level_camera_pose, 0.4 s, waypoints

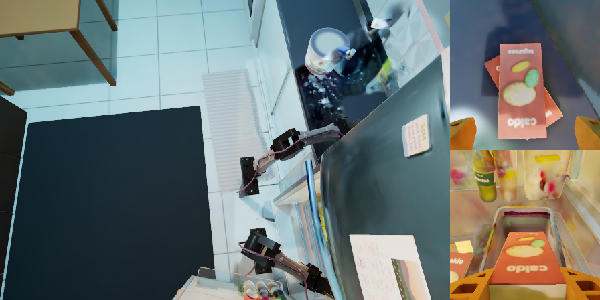R 532 1146 -194, 94 33 -3, -2 -2 -100, 41. L 619 1148 382, 60 77 -21, -31 -2 -95, 70. Camera 1248, 0 95 31, 100 0 0
R633786201594533497498498400041 L655787345560577479469498405070

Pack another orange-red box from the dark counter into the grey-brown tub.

R634781200597526495497492400031 L655787346560578481471500404070
